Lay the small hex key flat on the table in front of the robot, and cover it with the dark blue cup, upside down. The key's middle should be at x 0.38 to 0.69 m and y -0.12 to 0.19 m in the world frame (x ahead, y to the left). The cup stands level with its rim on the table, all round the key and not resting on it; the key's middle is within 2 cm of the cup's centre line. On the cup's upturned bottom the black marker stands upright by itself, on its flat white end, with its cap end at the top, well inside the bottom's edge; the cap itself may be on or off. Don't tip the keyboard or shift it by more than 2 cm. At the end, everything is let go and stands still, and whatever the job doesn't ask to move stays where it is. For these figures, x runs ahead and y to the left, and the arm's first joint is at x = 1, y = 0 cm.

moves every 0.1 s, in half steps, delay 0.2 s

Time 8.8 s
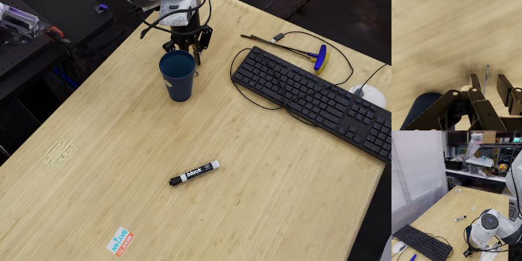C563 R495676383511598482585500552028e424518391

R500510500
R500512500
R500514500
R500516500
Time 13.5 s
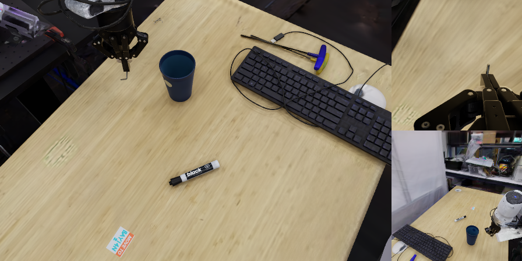C563 R454658365499598479600501504002e401495389

R479476432502520498499
R485480427504522498499
R485484417504524498499
R491486431504518498499
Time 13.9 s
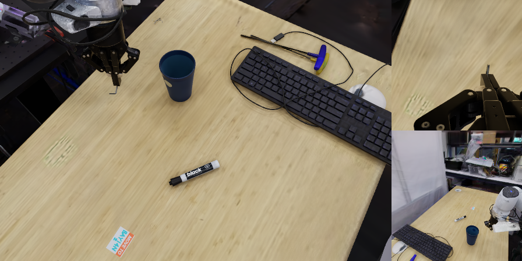C563 R450657354497597478600501492002e400495386

R500496425502518498499
R508504420502518498499
R514514407500522498499
R516516423500516500499
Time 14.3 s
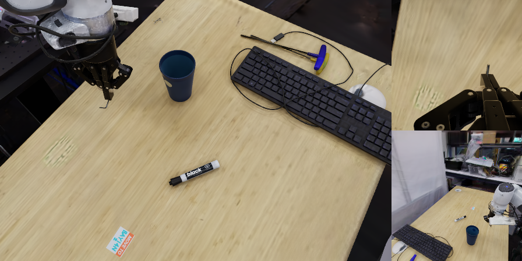C563 R446657344495598479598501480002e400495381

R520530423502516500499
R526538424502518500499
R528544420502520500499
R527538430502516500499
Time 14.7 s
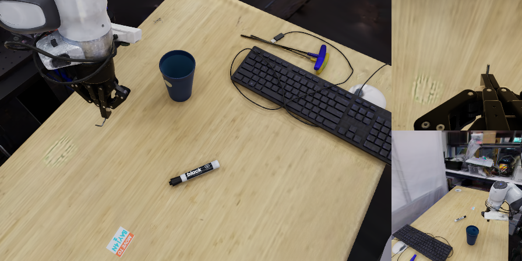C563 R446659333493598479595500470002e402498377

R527542442502512500499
R527540456502510500499
R528538464502510500499
R526532470504510499499
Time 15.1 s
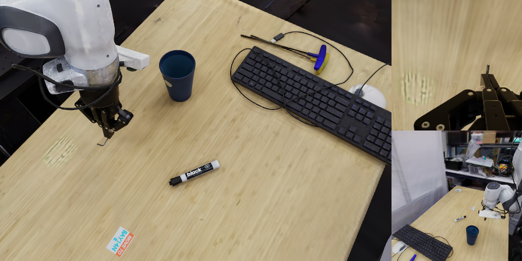C563 R447665324491597480592500460002e408503372

R525528473504508498499
R523522477504508498499
R521518477504506498499
R522514481502506498499
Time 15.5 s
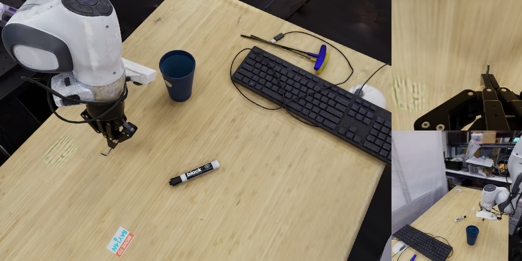C563 R448670320490597480590500456002e412508370

R522514483502506498499
R520514483504506498499
R518510486504506498499
R517506490
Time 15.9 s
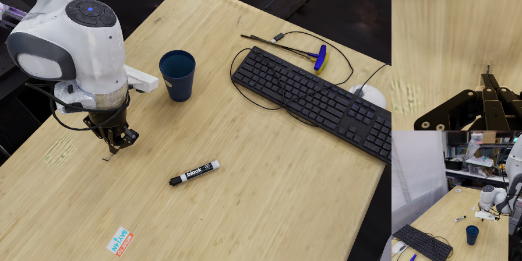C563 R449672318489597480589500454002e413511368

R517502492
R518500496
R518498496
R516498496
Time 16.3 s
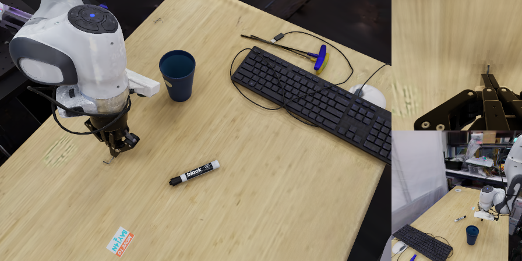C563 R449673317489597480588500452002e414512367

R512498496
R505500495
hold
hold
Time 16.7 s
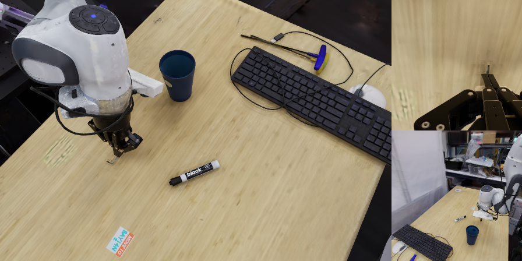C563 R452673316491598482587499451002e414512367

hold
hold
hold
hold
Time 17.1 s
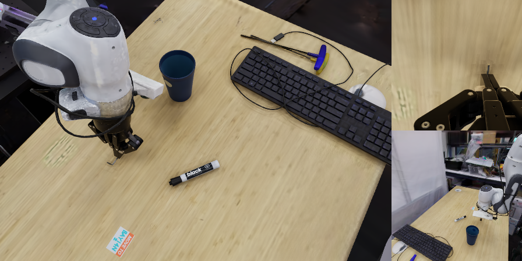C563 R452673316490598482588500452002e414512366

hold
R502504500
R504510498
R504514498
R504516498
R502514498
R504508499
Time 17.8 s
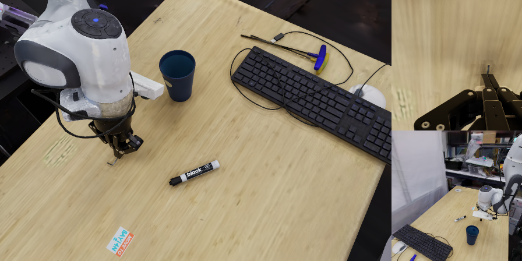C563 R452674316490598482588500452002e414513366

R504504499
R504502499
R504500499500498498519
R502500500500498498519
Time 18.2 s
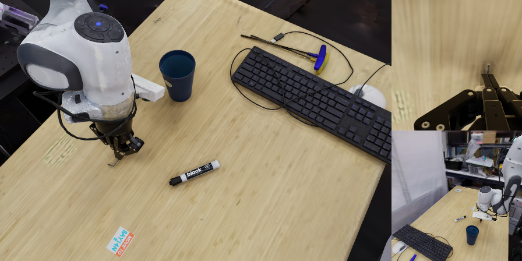C563 R452675316489598482588501452002e415514366

R502500500500500498518
R502500500500500498506
hold
hold
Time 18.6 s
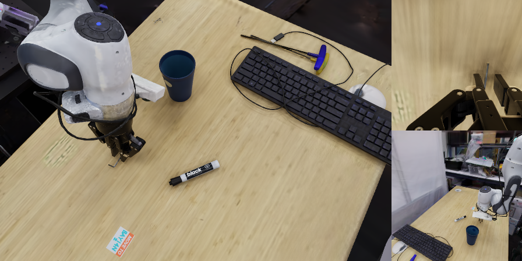C563 R452675316489598482588501452021e415514366

hold
hold
hold
hold
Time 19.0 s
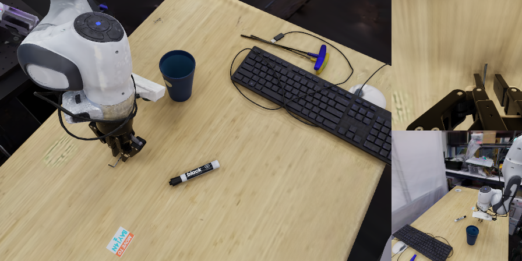C563 R452675316490598482588500452020e415514365

hold
R505472509496498502540
R512446519493496505540
R531410536483494508540
R545380553477492513540
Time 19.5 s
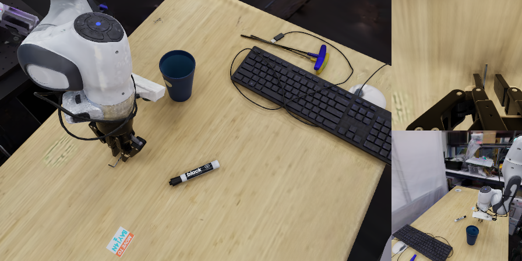C563 R452675316490598482588500452027e415513367

R555360567472490516540
R558352575470490516530
R556356575470490514518
R553364568470490514506
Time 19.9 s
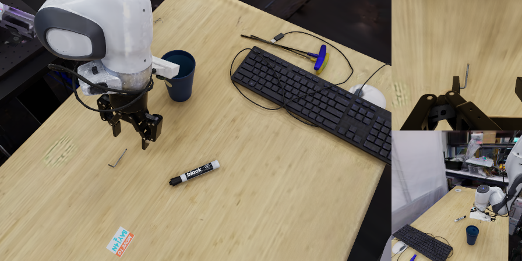C563 R461663322487595472591500458075e415508379

R555374565468490514500
R559382565465490513500
R557398563467492510500
R552412562469492508500
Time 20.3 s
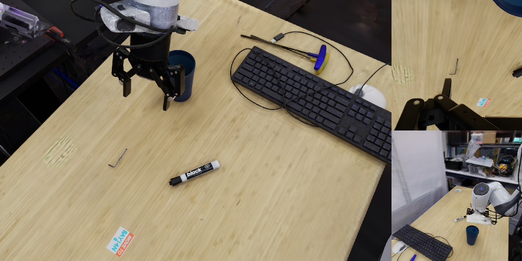C563 R471646335483589459593501464087e409501392

R545422555471494508500
R541432555471494506500
R542438559471494506500
R542444561470494504500
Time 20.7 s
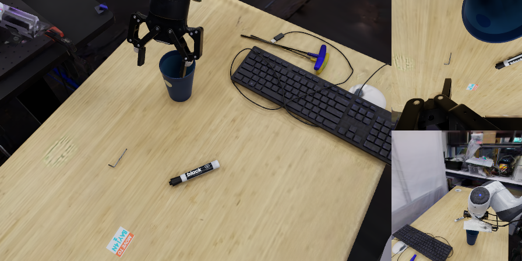C563 R479636346481583448595502468087e407499400

R541456567470494504500
R541466569468492504500
R543476569468492504500
R542488571466492504500
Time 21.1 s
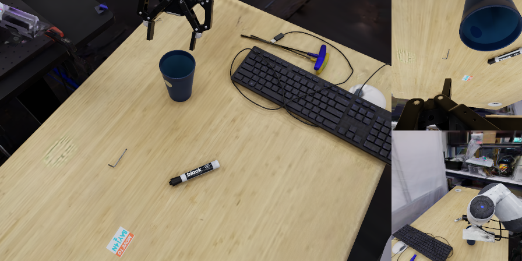C563 R484630358481578440596502472087e407500405

R540496572466492502500
R537502570466492502500
R533518564466492500500
R528528557466492500500
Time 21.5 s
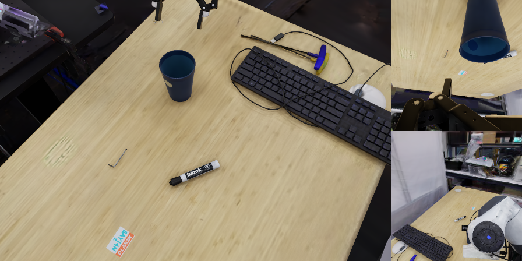C563 R487630372481571432597503476087e409504413

R524532547467494498500
R524522529471494498500
R521516503473496497500
R518510484475496497500
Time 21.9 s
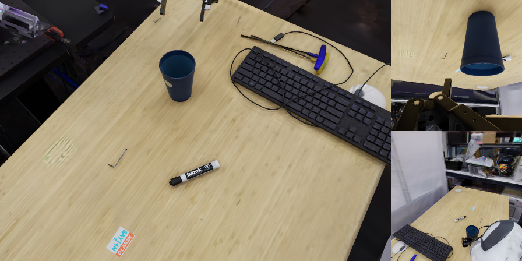C563 R489637383483563425598503480087e413512421

R515506472477496497500
R513504472479496495500
R513500474481496494500
R515496476483496494500
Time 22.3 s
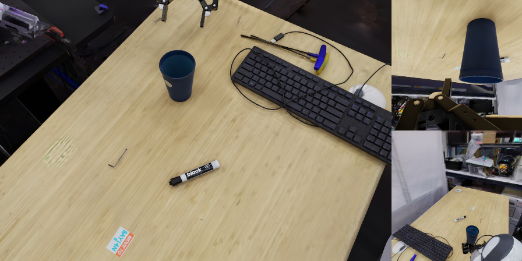C563 R488643383483558420598504482087e416518425

R518494480483496494500
R518494480485496494500
R520496479485496494500
R520494481485496494500
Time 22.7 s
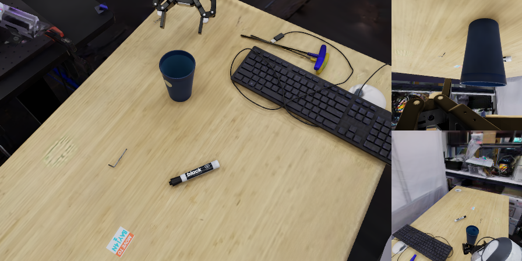C563 R487646381483555418598504483087e418520426

R520490483487496492500
R523486487487496492500
R523482489489496491500
R523480491489496491500
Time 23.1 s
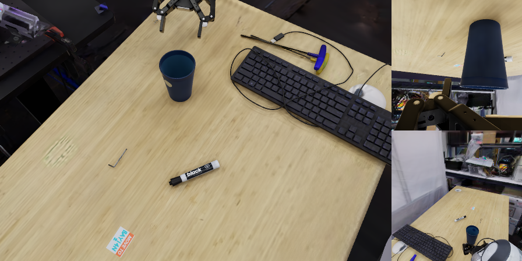C563 R487647380483553417598504483087e419522427

R521478491489498491500
R517482492491498493500
R509486495494500497500
R502492498
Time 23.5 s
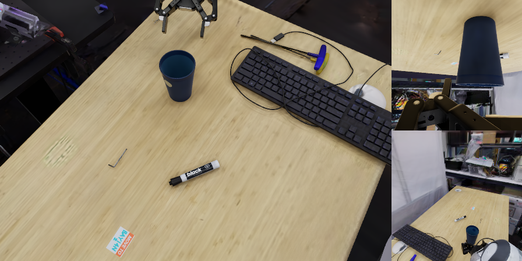C563 R489646379486552416599501484087e419522427

R498496500
hold
hold
hold
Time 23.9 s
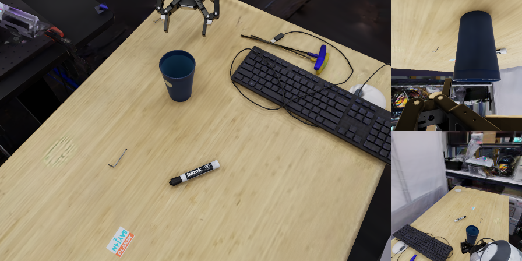C563 R490645379486550414599499484087e419523428

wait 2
R495516474
R488532451
R488534453
R484546440
R483554432
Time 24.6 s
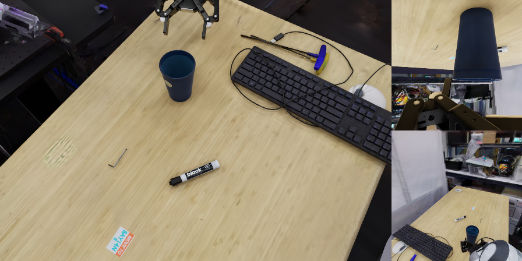C563 R490646376486548414599499484087e419524428

R481550432506498499500
R481550432506498499500
R480548436508500499500
R481542450508500499500
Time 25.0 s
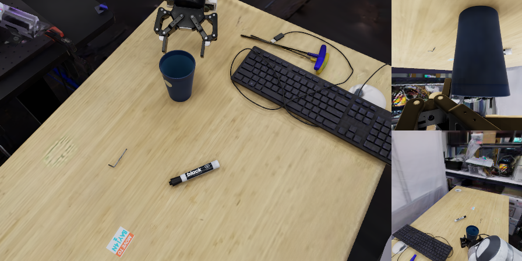C563 R489651366486547413599499484087e422527426

R483536460508500499500
R485526478508500499500
R487518490506498499500e498496500
R490512497506498499500e496494502
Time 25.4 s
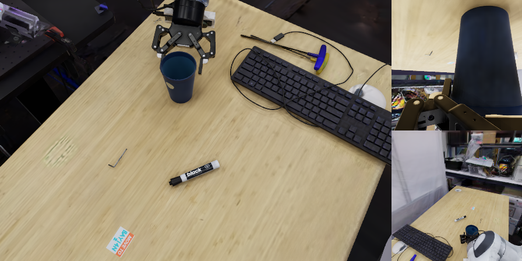C563 R487656358486547413599500484087e424529424

R490510501506498499500
R488506504506498499500
R486504504506500499500
R486502502506500499460
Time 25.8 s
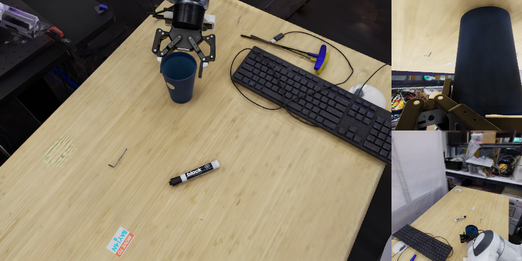C563 R488657357486548413599499484087e425530424

R488502504506500499460
R488502504506500499460
R488502504506500499460
R486502504506500499460
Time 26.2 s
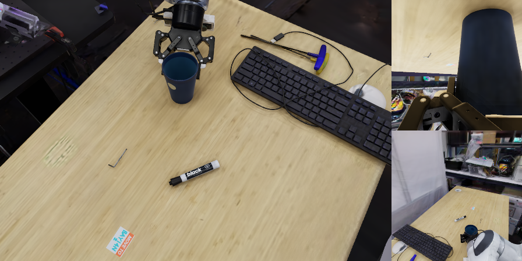C563 R487657357487548413599499484079e424530424

R486502504506500499460
R489502506
R489502506
R491502505
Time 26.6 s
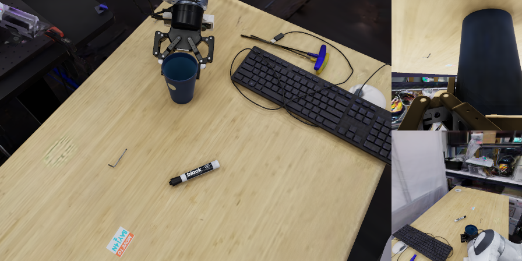C563 R487657356487549414599499485079e424529424

R495502505
R496488502510504501490
R500474502518504498490
R503472492532506496490
